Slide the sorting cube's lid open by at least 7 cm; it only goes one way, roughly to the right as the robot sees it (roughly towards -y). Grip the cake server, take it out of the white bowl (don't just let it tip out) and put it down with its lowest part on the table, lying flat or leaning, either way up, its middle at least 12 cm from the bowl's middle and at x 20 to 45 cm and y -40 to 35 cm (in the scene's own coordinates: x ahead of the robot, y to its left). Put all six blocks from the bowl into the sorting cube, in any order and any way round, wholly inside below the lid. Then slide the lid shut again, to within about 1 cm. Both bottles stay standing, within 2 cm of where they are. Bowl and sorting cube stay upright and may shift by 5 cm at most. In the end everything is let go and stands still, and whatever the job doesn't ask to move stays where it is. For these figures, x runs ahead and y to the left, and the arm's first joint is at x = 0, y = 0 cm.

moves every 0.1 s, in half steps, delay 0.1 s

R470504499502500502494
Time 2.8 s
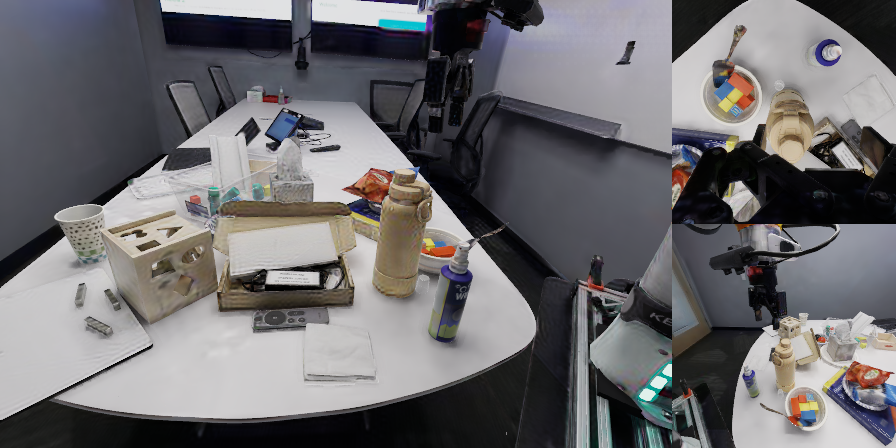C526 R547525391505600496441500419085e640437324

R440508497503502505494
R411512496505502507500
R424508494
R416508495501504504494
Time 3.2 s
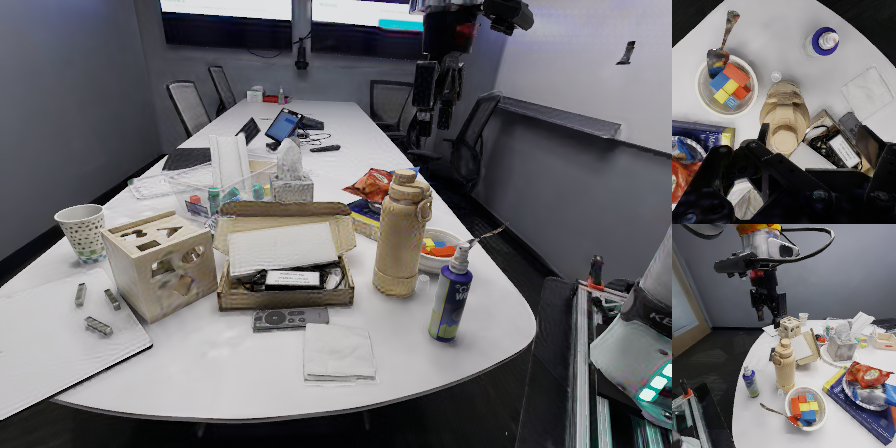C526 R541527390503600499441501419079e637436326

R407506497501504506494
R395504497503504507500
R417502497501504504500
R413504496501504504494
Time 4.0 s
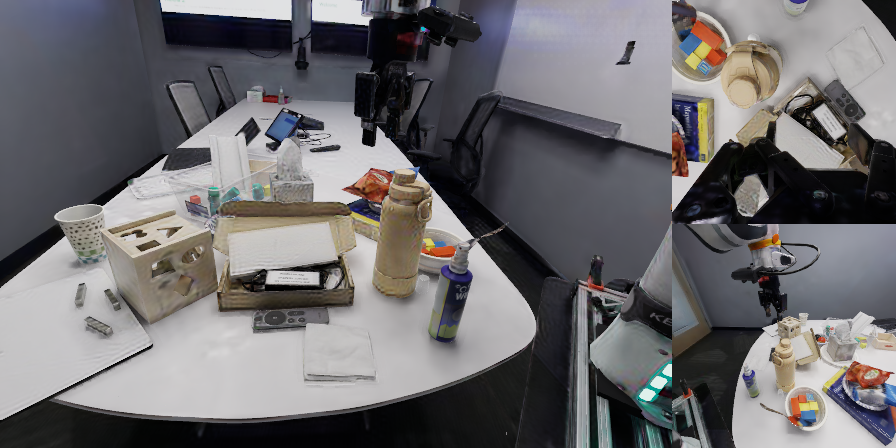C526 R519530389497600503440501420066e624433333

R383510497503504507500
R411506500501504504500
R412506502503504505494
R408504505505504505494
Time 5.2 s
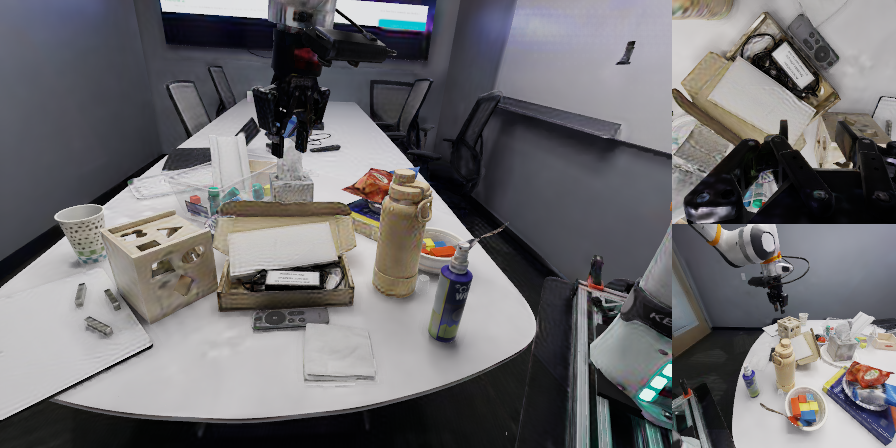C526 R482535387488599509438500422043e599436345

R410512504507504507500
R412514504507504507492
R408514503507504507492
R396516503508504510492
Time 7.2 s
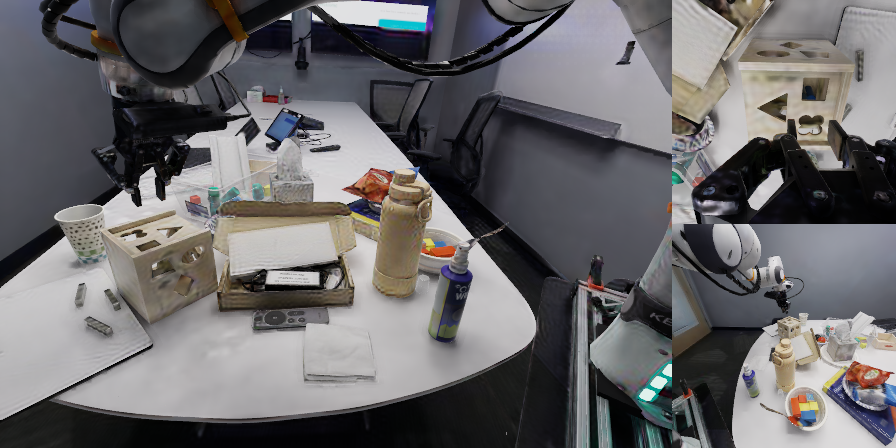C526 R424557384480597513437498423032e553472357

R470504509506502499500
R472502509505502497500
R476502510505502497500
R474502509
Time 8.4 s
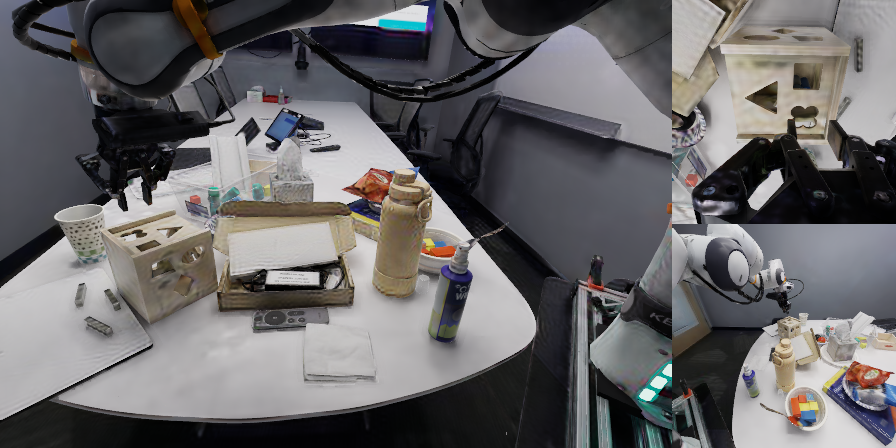C526 R418559385481597515436499423032e548481357

hold
hold
hold
hold
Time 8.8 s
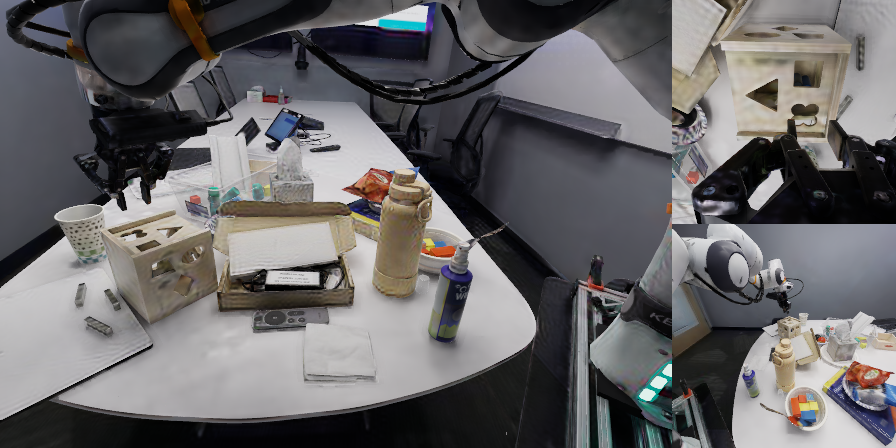C526 R417559385481597516436500423032e547483356

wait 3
R496526501502500502500
R491548502503500505500
R489550502
R488556500503500507500
R490552500503500507500
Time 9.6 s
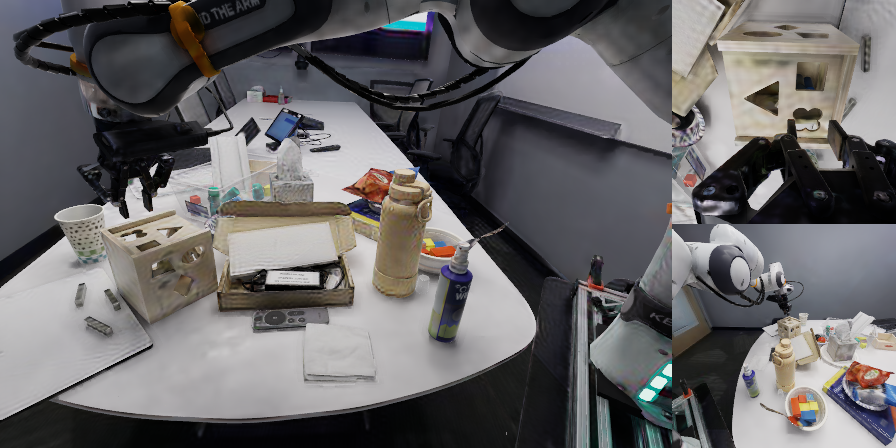C526 R417564386481597517437501423032e547485356

R492536499503502507500
R494532497501502506500
R496528497501504504500
R498526498
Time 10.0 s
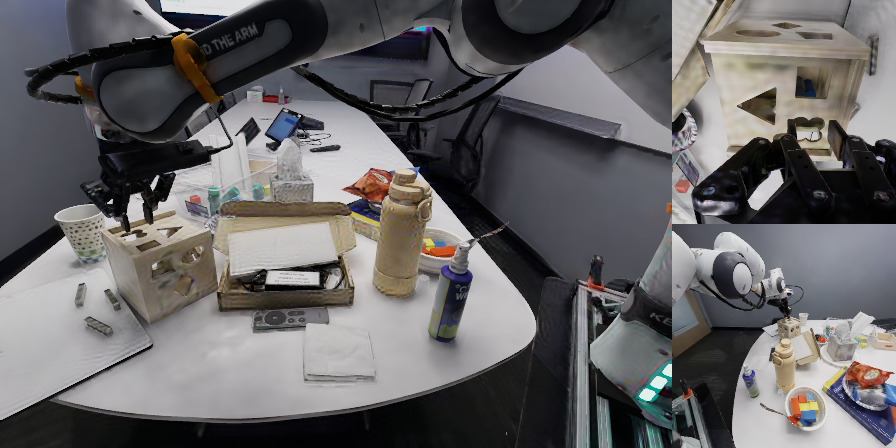C526 R416570386480596517437501422032e546487356

R498520498499504504500
R496518497499504506500
R496518497499504506500
R498522498499504506500
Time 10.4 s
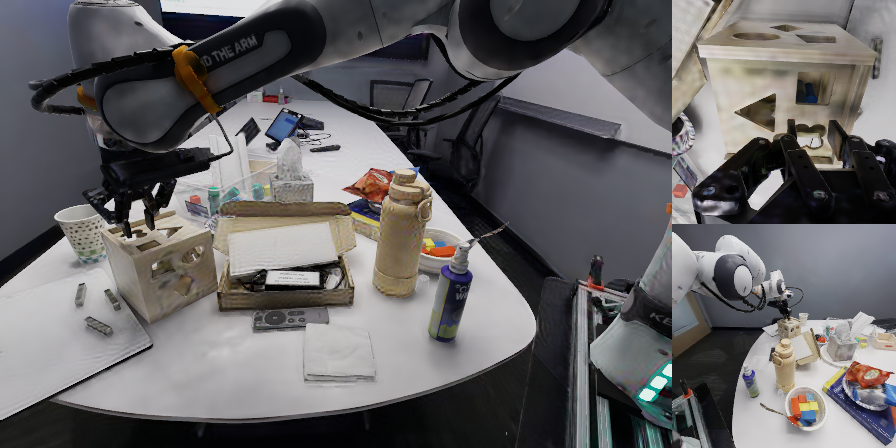C526 R416572386480596518437501422032e545488356

R498524498499504504500
R500522498
R498514498499504504500
R496508497501504506500
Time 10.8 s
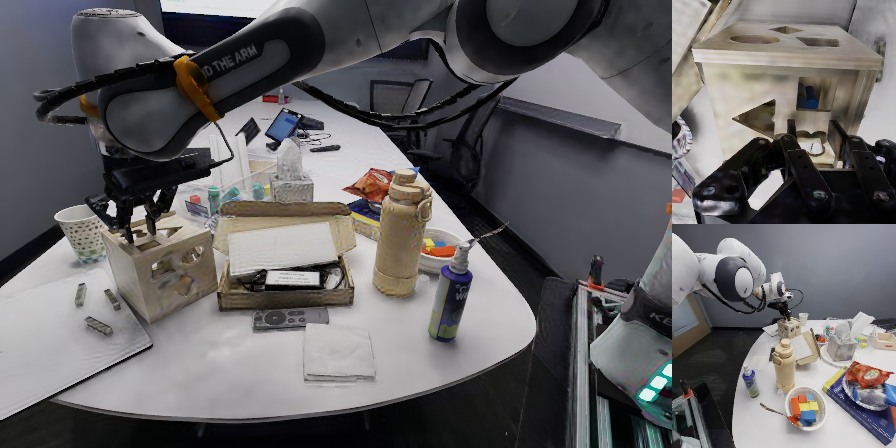C526 R416575386480597517437501422032e545489356

R496504497501504506500
R498504498501504506500
R500504498
R502502498
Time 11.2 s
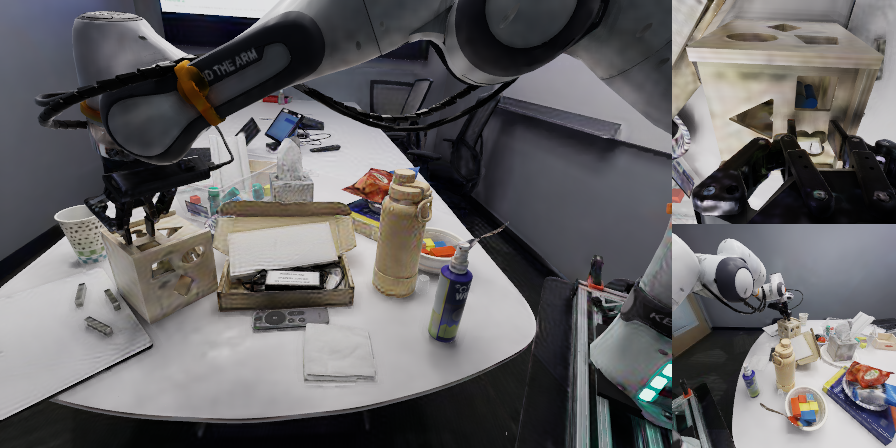C526 R415576386479596518437500422032e545489356

R506500499
R509502498
R509502498
R509502498
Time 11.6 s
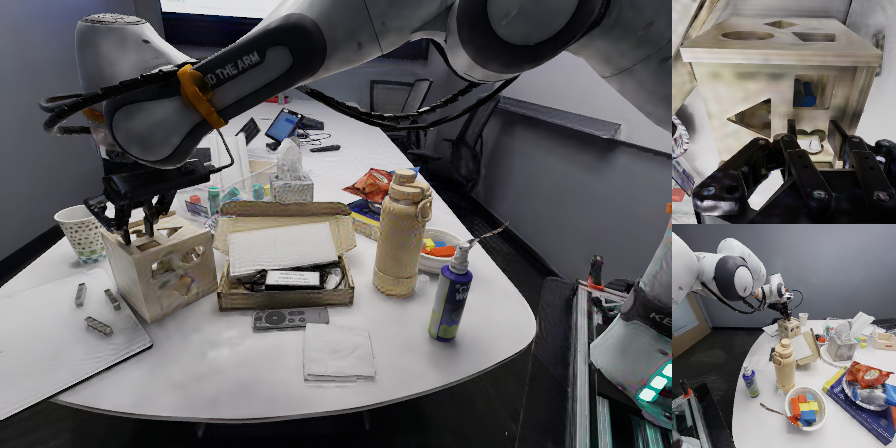C526 R414576386477596518436499423032e545489356

R507502497
R507502497
R509506498
R509510498
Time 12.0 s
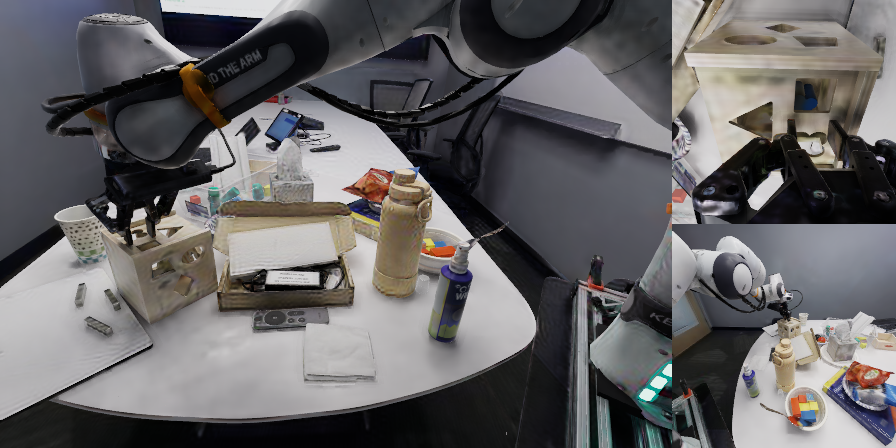C526 R415576386478596518436500423032e546487356

R511514498
R511518498
R513522498
R515524497
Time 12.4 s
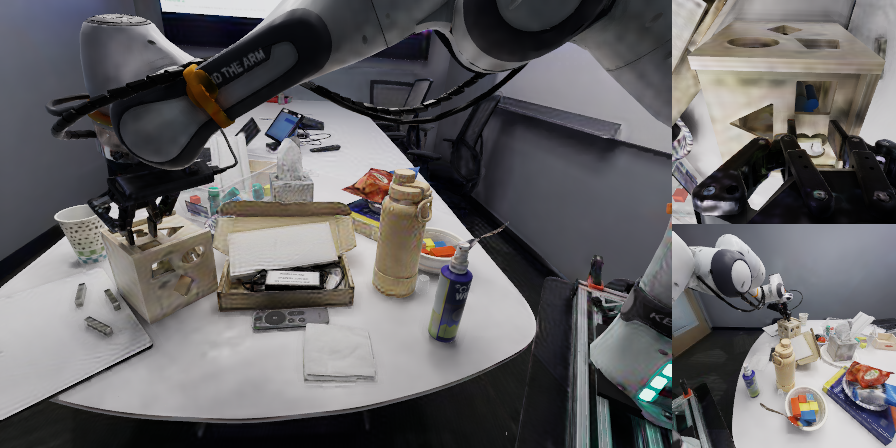C526 R416576386477595519436500423032e546486356

R517528497
R522530504
R524534511
R536536525497500495500
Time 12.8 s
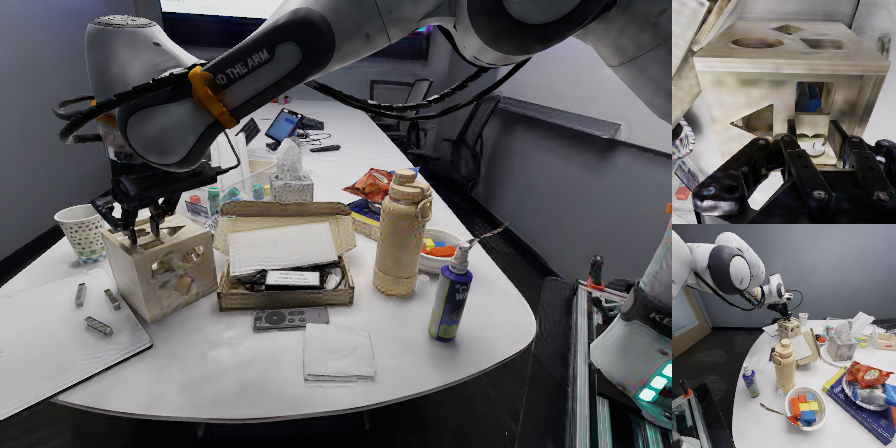C526 R417576387476595520436500423032e547484357

R548538539495500495500
R556540549495500495500
R561542556495498495500
R563542556495496495500
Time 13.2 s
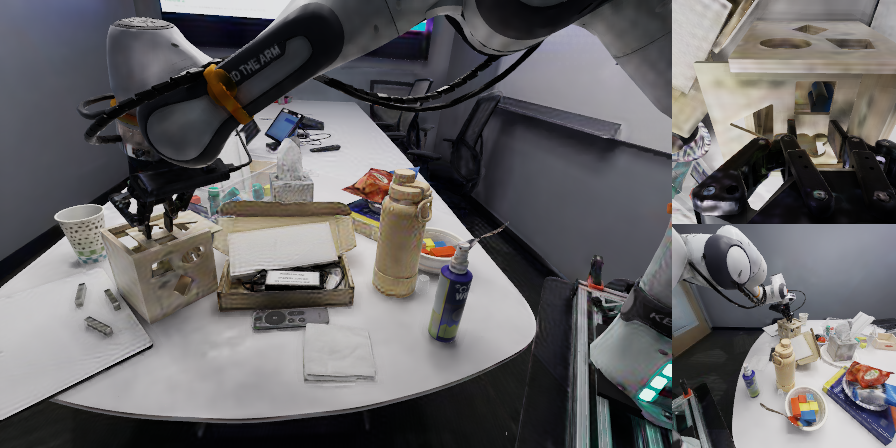C526 R422576392477595520435500424032e549480359

R558542551497494495500
R546544537497494495500
R541544530495494495500
R536544525495494495500
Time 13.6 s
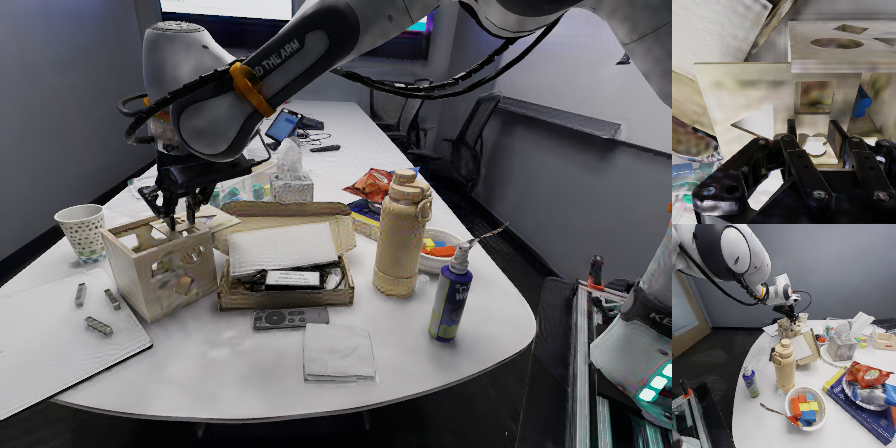C526 R428576401477595520434500425032e553476362

R533544520495492495500
R530546516495492495500
R524546511495492495500
R521546508495492495500
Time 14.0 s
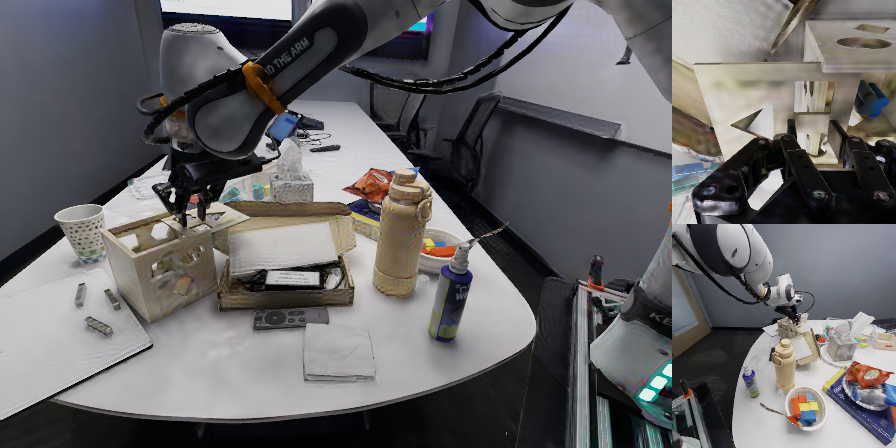C526 R432576405477595521434500425032e555474363

R521548508495492495500
R521550508495492495500
R521550508495492495500
R517550505495492495500
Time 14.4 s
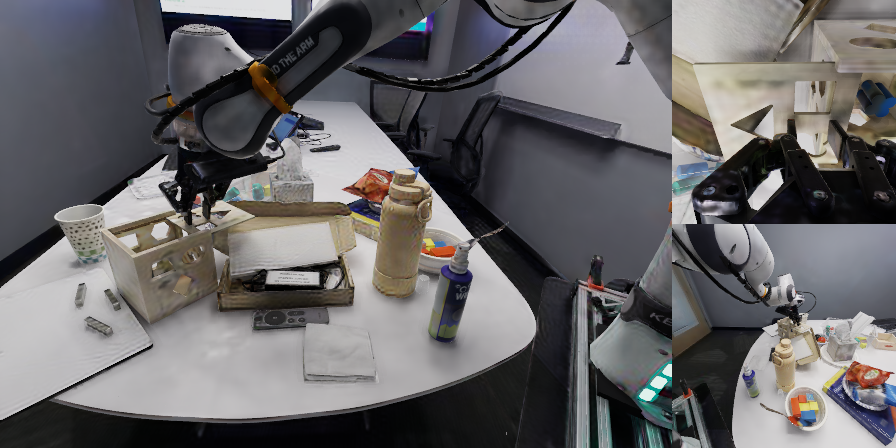C526 R433576407476595521434500425033e556472364

R517550505495494493500
R517552505495494493500
R517552505495494493500
R500500500500500500500
hold
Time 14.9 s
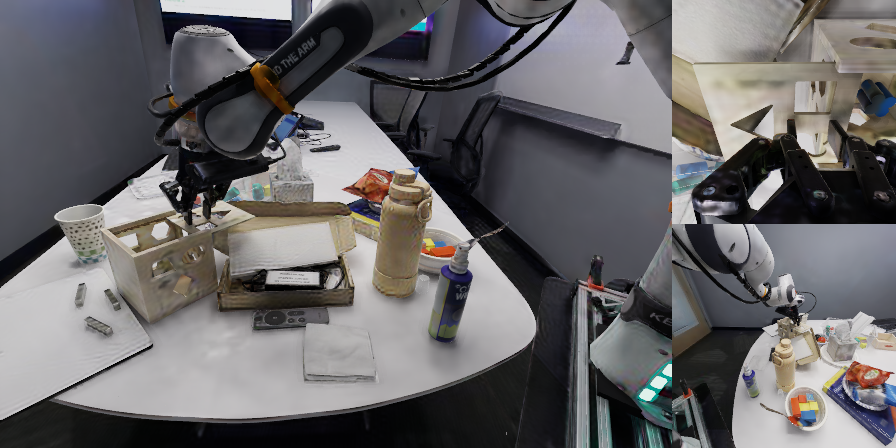C526 R433576407476595521434499425033e556472364

hold
hold
R496500499
R494502499
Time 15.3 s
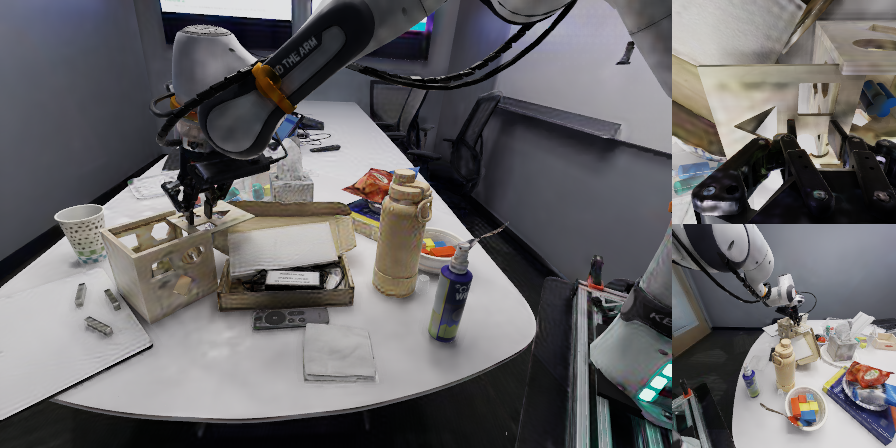C526 R434576407476595521434500425033e556472364

R494502499
R494500499
R494500499
R494500499
R494500499
R494500499
R494500499
R494500499
R494502499
R496502501
R496502501
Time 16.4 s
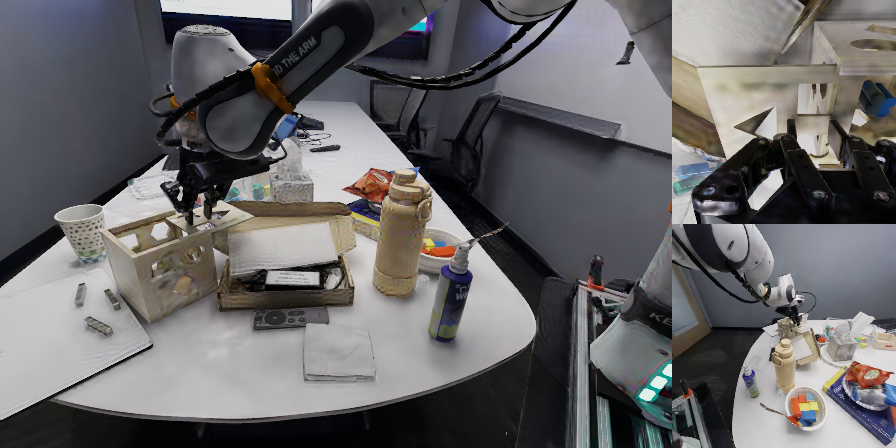C526 R434576407476595521434500425033e556472364

R496502501
R496502501
R497502504
hold
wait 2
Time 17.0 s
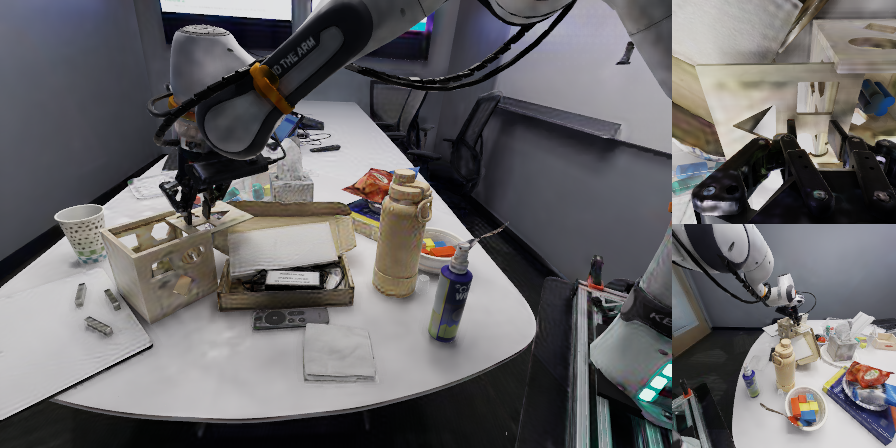C526 R433576407476595521434499425033e556472364

hold
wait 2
R504462501
R504422501
R520384502
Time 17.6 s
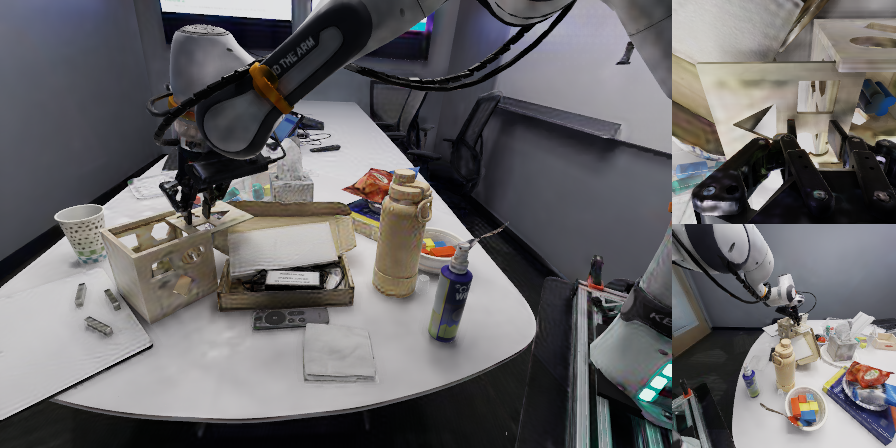C526 R433575407476595521434500425033e556471364

R539352499
R575344500
R608348501
R600394496
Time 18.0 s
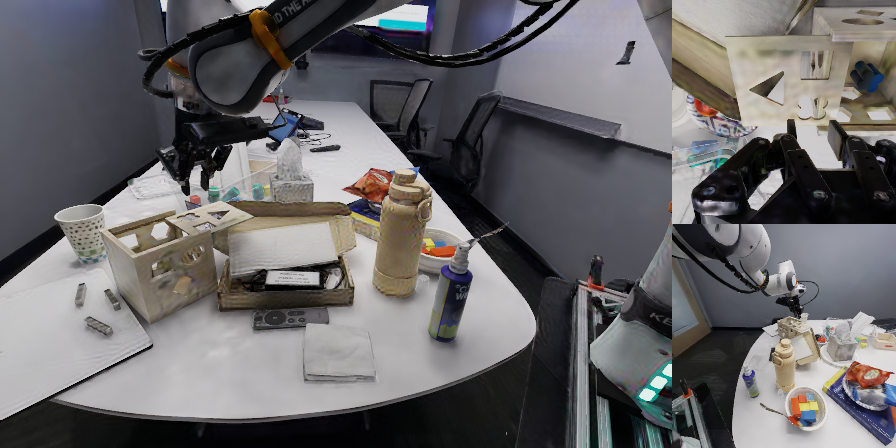C526 R435558409475594522434500425033e561465362

R609424494495500495500
R610446490493502493500
R608456489492502490500
R613460494488506486500
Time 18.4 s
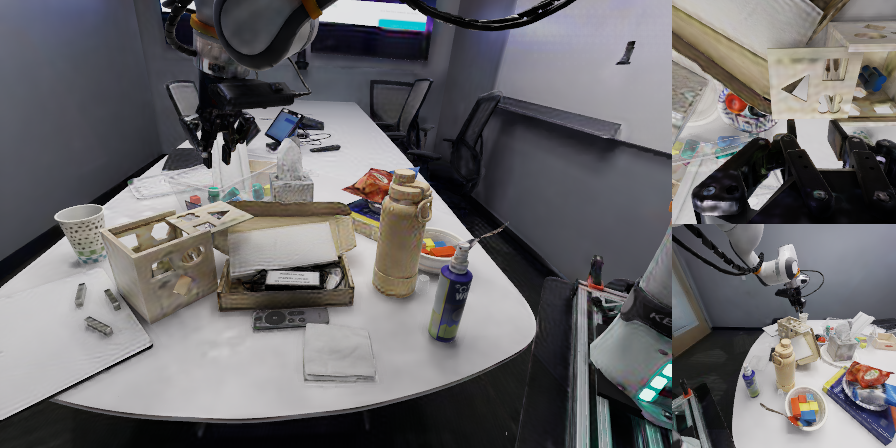C526 R447547412478595520433500426033e570455361

R618462497484508479500
R612466498482510478500
R610470500484508479500
R609476502483508481500
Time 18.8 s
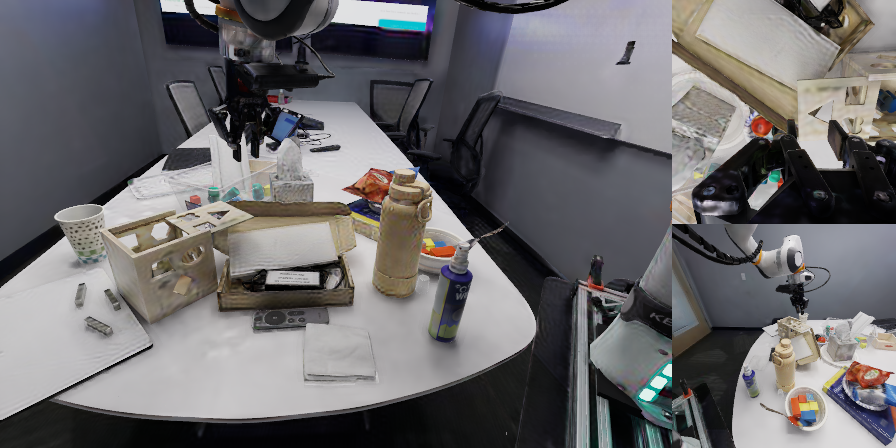C526 R461544414489599513429502429033e575450361

R613478504485508481500
R593480501488506486500
R595480503490508486500
R599480502488508486500
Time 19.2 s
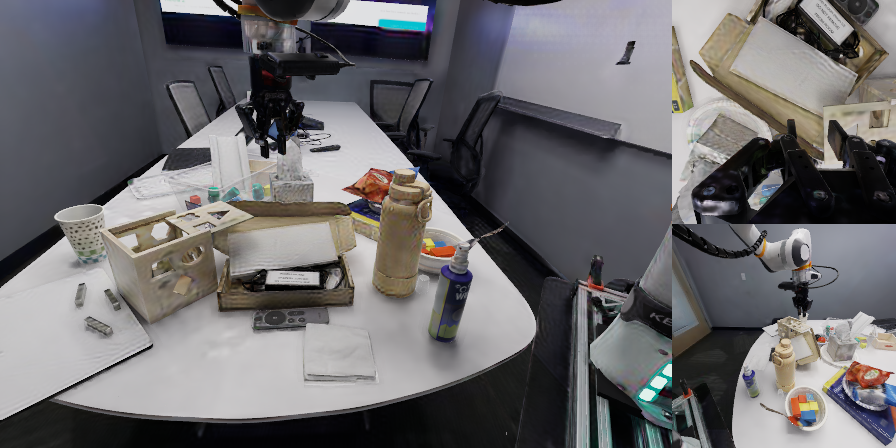C526 R473543417499600506427503432033e579448362

R611478506487510483500
R595478505490508488500
R596478507490508486500
R602478507491508484500
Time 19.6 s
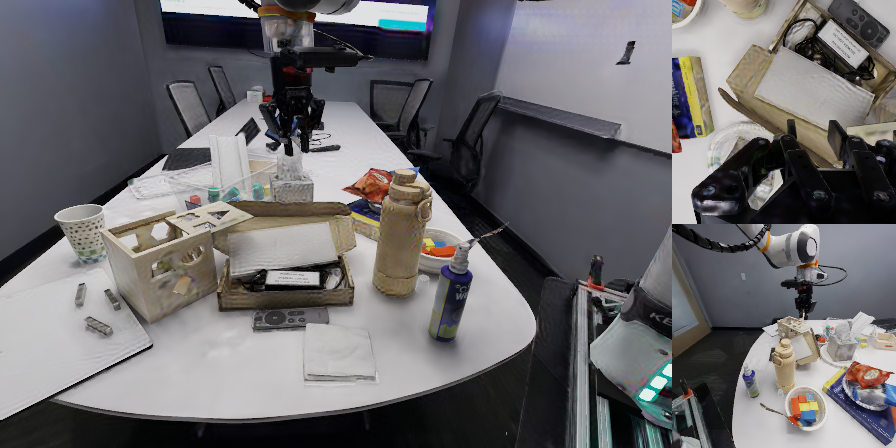C526 R485542419507600499424505435033e582447363

R610480508489510482500
R592480507490508486500
R594480507490508486500
R600480508488508486500
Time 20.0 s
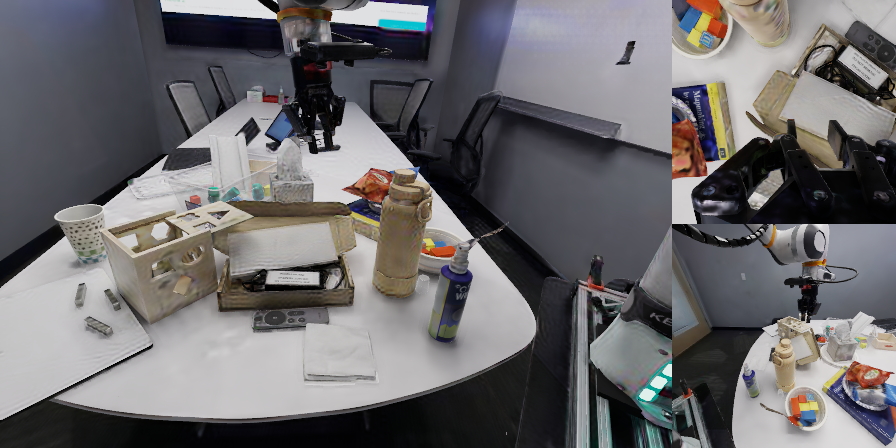C526 R497541422516598492423508437033e584446364

R608480510489510484500
R590480506492510486500
R592480507490510486500
R597480505489510484500
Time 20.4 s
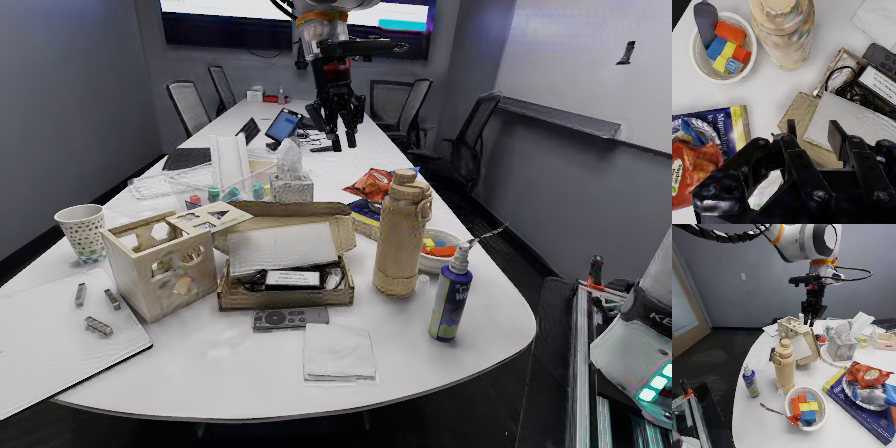C526 R509541424524596485421510440033e586446365

R606480509487510481500
R588480508492508486500
R588484508491510484500
R592486507487512481500
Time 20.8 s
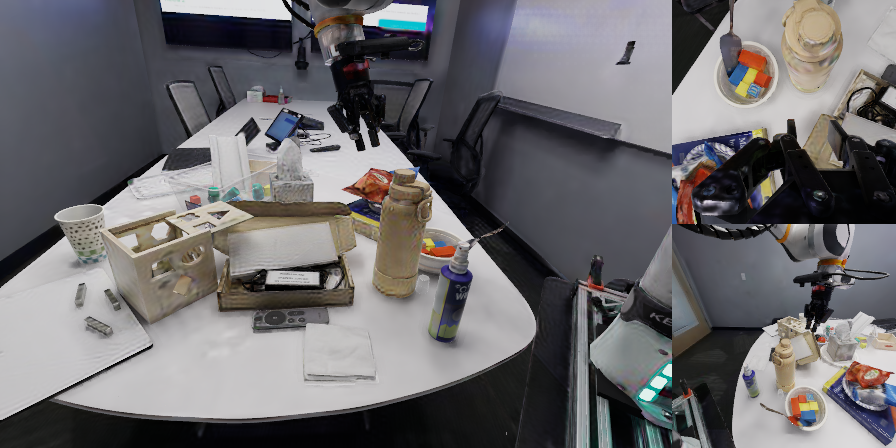C526 R522540426531592477420513442033e587446367

R602488507486514477500
R606498509483516472500
R606506509479516468500
R584508509483514472500
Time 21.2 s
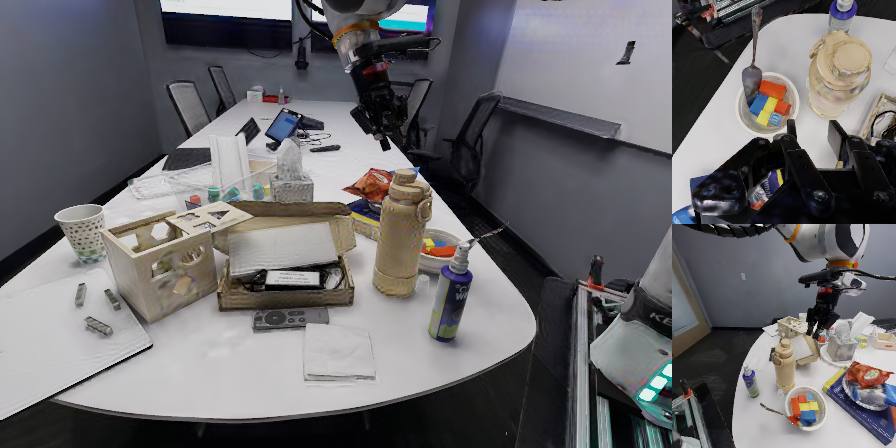C526 R536539426540585466418517446033e588446369

R580516509488510475500
R580522507491508480500
R591524502495506483500
R597534493497506483500
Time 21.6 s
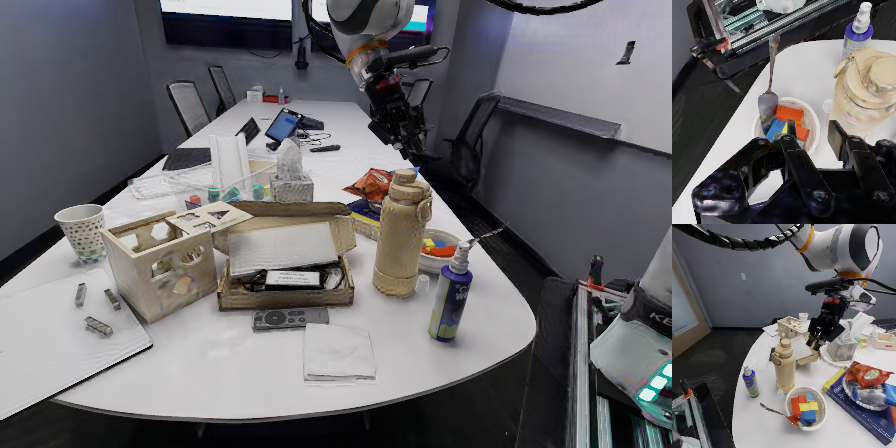C526 R547544427546577456417521449033e587449373

R601540484497504485500
R600548478499504486500
R579538482502502490500
R571544476503500492500
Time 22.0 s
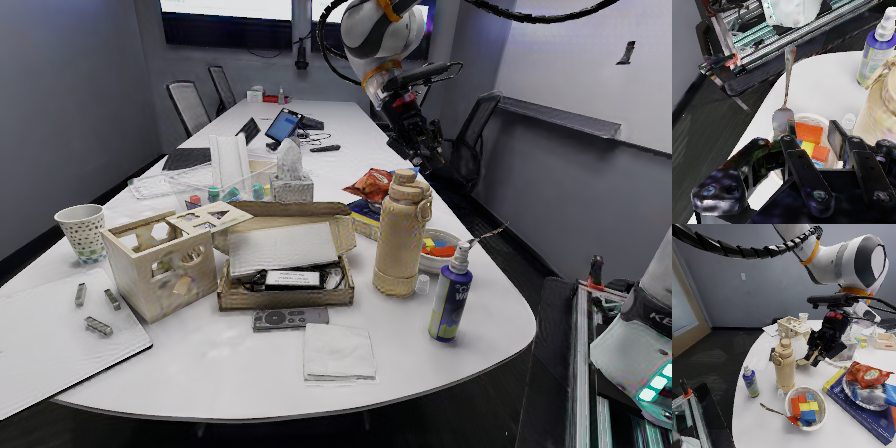C526 R558550425550571450417524450033e588449375

R570550472503500492500
R571556468504500491500
R564548471503500492500
R558544474503502492500
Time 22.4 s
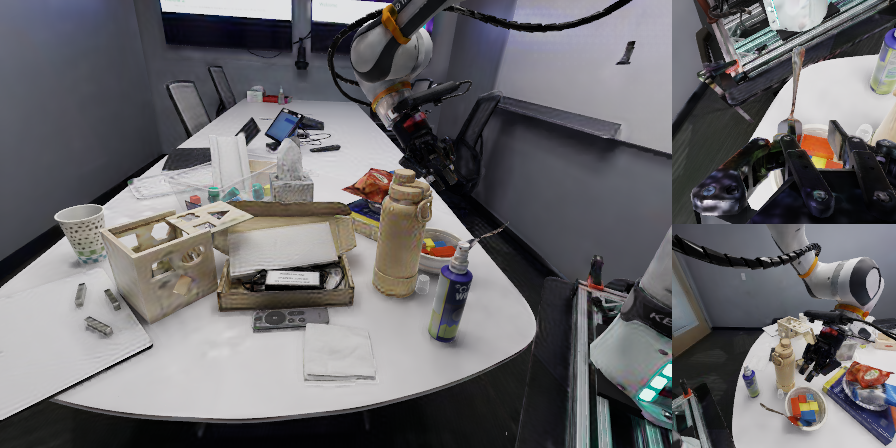C526 R566558421552568448417525451033e589449375

R549538478505502493500
R544536482505502493500
R537532484507502493500
R535528486507502493500
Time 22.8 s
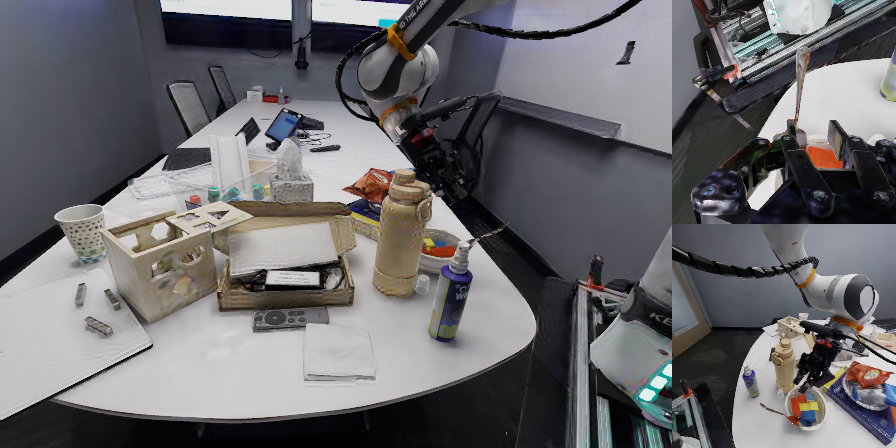C526 R570564417553565445417526451033e589449376

R530522489507502493500
R528518491509502494500
R528518493509502494500
R525518494509502494500
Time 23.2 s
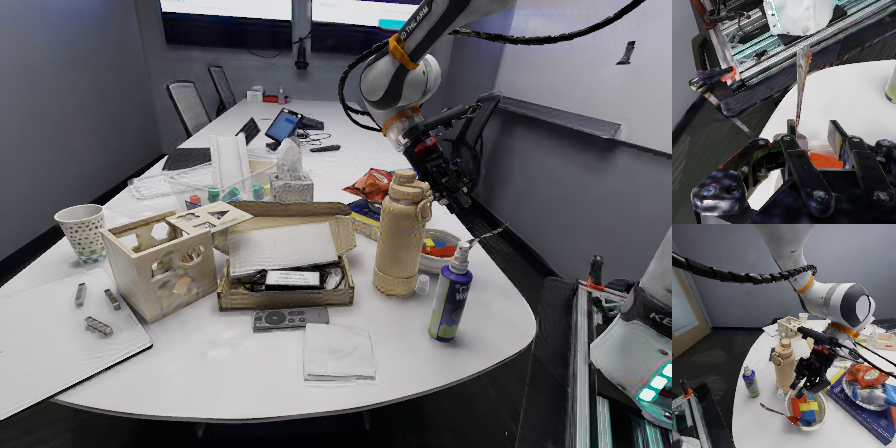C526 R572568415553564445417526450033e588450376

R527518495509502494500
R525514496509502494500
R523508498509502494500
R520504502511502496500
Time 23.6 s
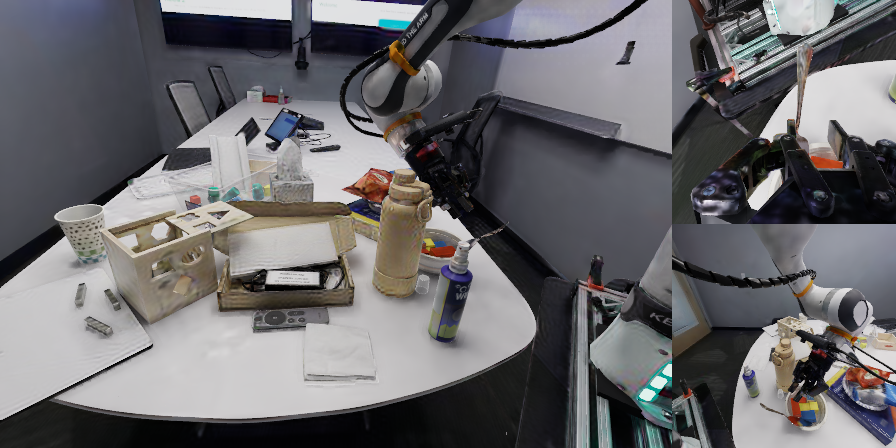C526 R573570414554563444417526450033e588450377

R518502503511502496500
R518502503511502496500
R518500501511502496500
R516498499509500496500
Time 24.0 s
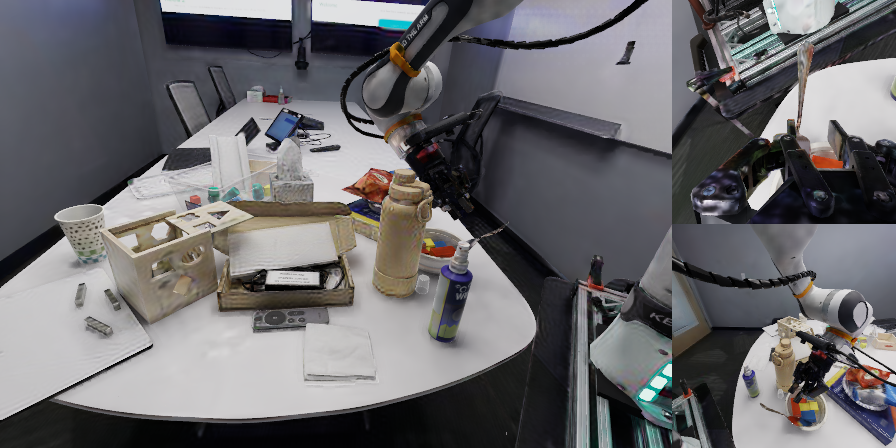C526 R574571414554563444417528451033e588450377

R511496496507500497500
R505492495
R499492496
R498496498
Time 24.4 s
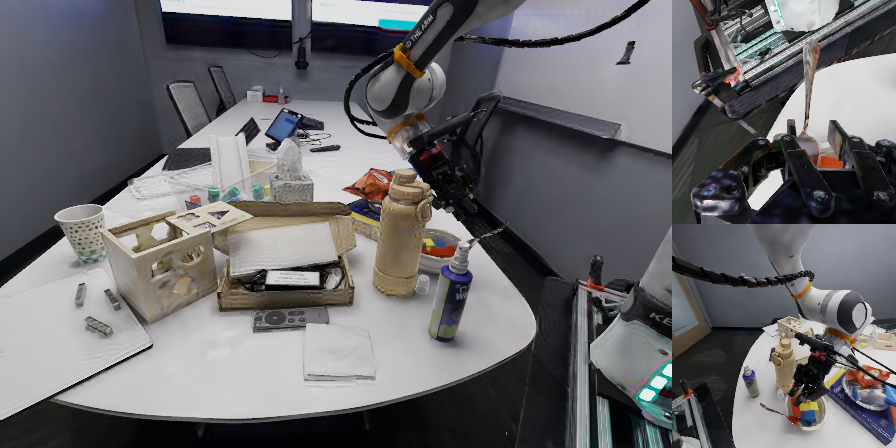C526 R576571414555564446418531452033e589450376

hold
hold
hold
hold
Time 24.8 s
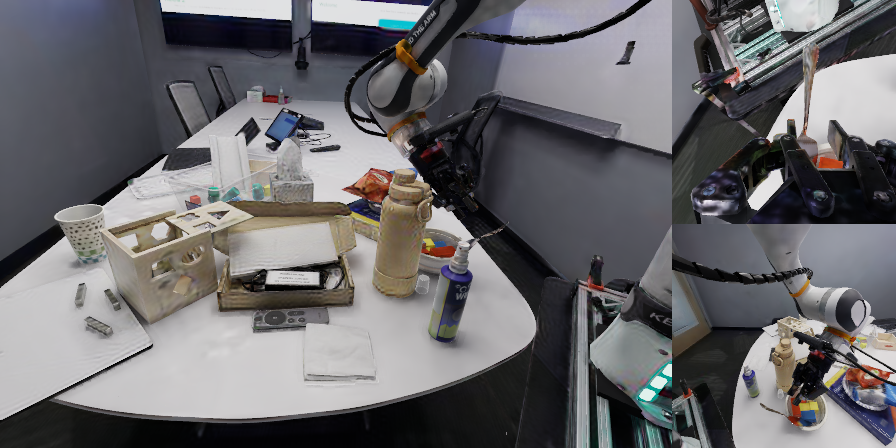C526 R576570414555564447418531452033e590449375

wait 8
R497500504
R497498504
R497498504
R497498504
hold
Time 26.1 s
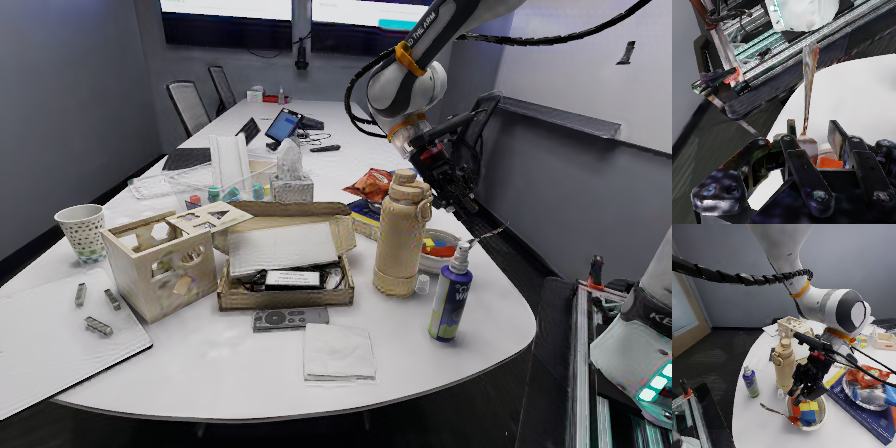C526 R576570414555564447418531452033e590449376

hold
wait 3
R510512490
R518524481498500502500
R527536472
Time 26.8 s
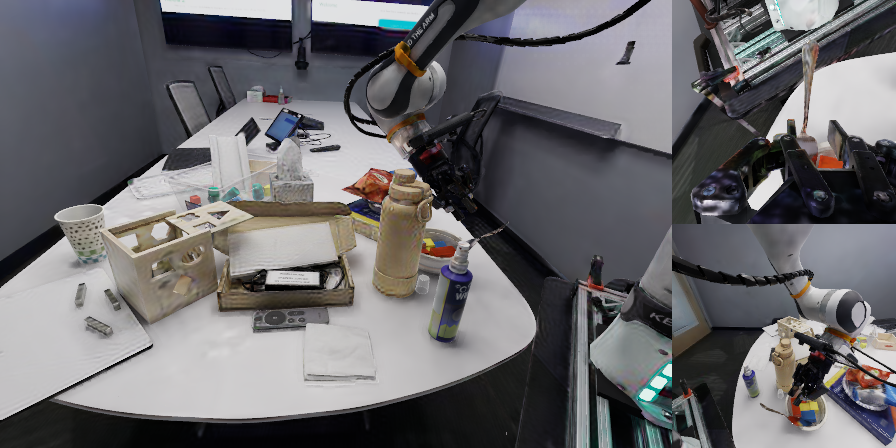C526 R576571414555564447418531452033e589449376

R532540467
R530534469
R527526472
R525522476
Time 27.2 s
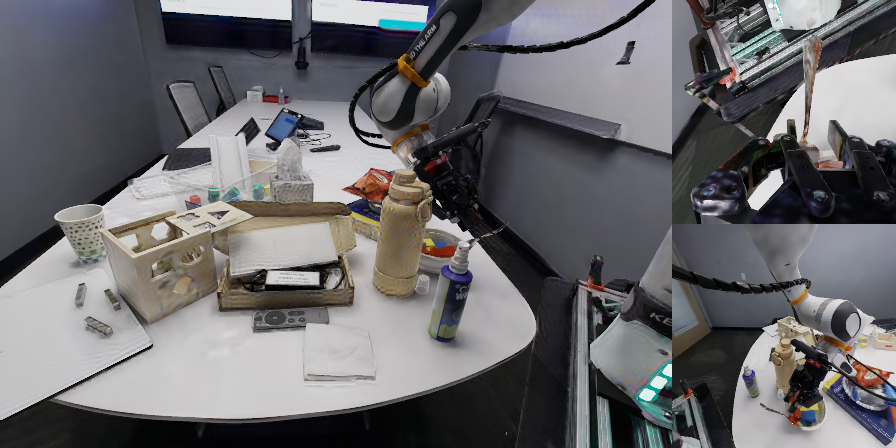C526 R579576411555563446418531452033e589450376

R520516481
R519514483
R519512483
R521512484
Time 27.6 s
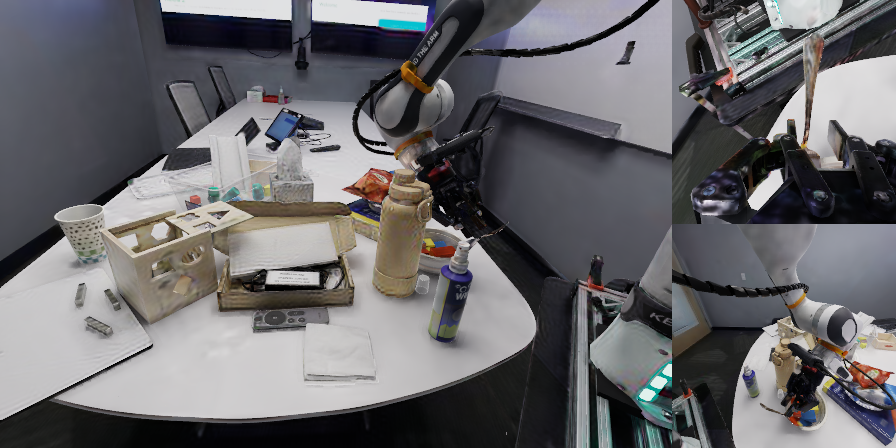C526 R581578409555563445418531452033e589450376

R519510485
R519506485
R517502483
R517500485
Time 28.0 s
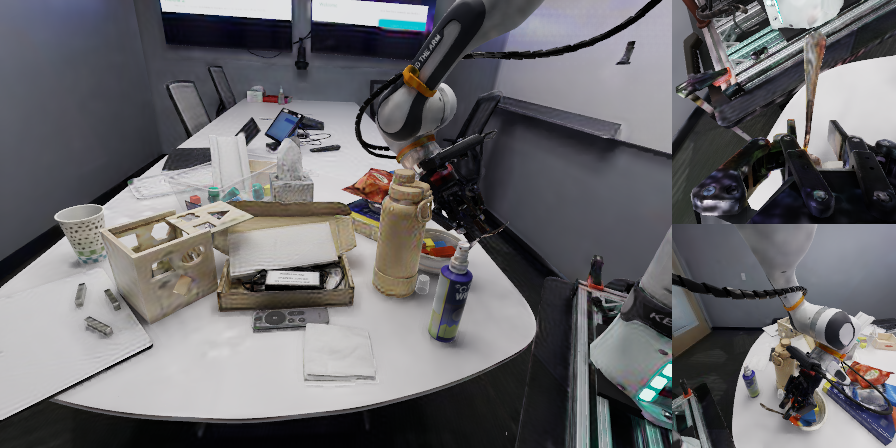C526 R582580407555563445418530452033e589450377

R515498486
R512496490503500505500
R512494492505500505500
R512494492505500505500
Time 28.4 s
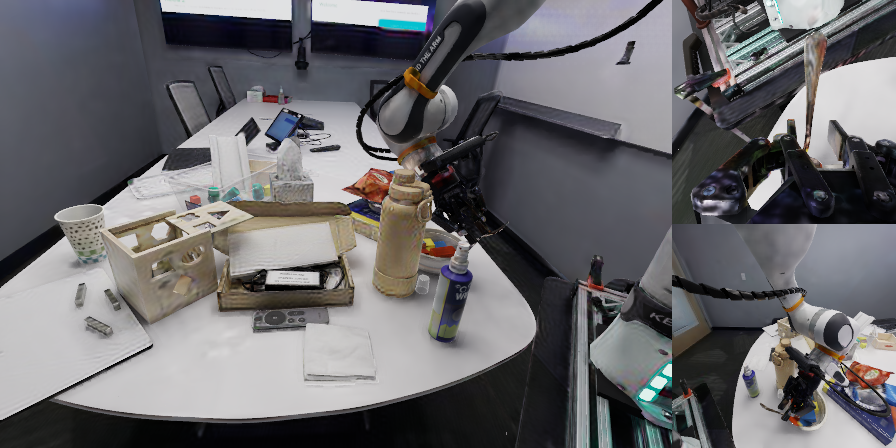C526 R582581406555563445418530452033e589450376

R512492492
R509494494
R505496497
hold
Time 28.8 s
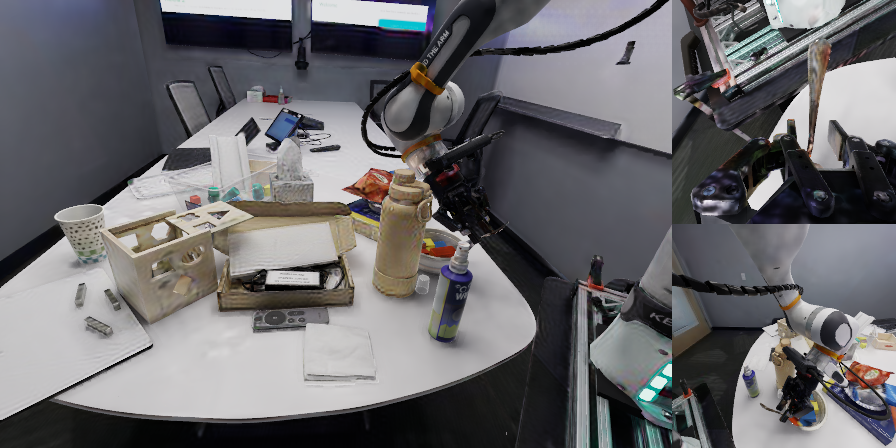C526 R584580405554565446417530452033e591448374

hold
R500504502
R498504502
R498504502
R498504502
R498504502
R498504502
R498504502
R497502504
R497502504
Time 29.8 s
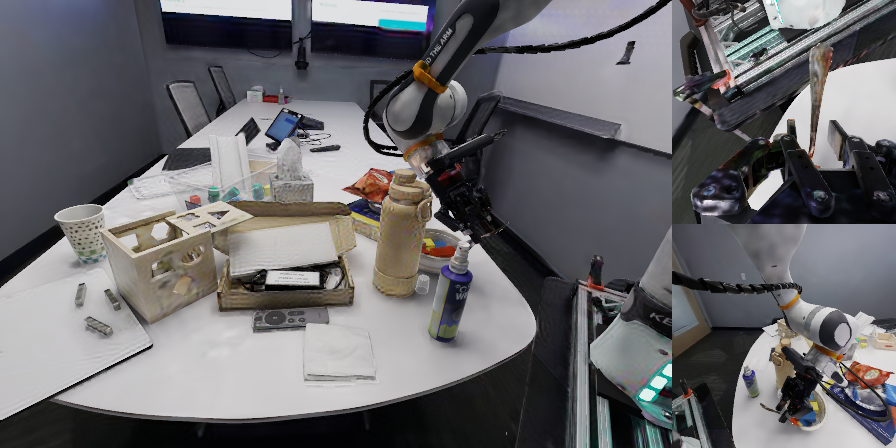C526 R584580405554565447417530453033e592447374

R497500504
R497500504
R497498504
R497498504
hold
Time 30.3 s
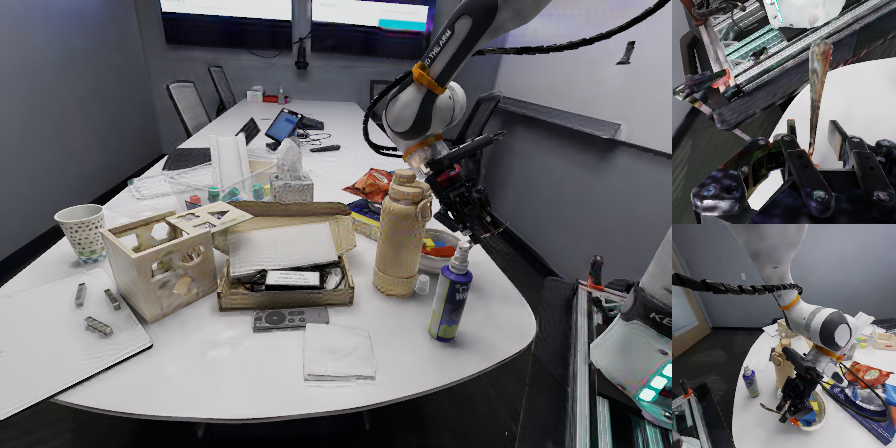C526 R584580405554565447417530453033e592447374

hold
hold
hold
hold
R500498498498500500468
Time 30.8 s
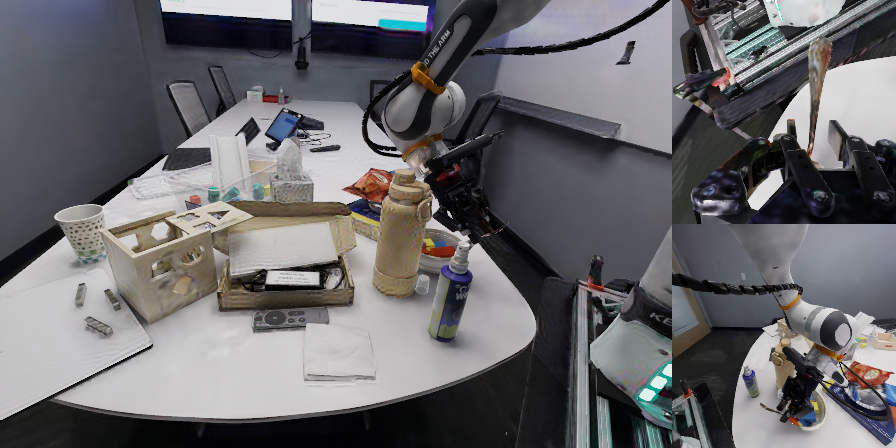C526 R584580406554565447417530452033e591447374

R500498498498500500468
R500498498498500500471
R500498498498502500481
R500498498498502500490
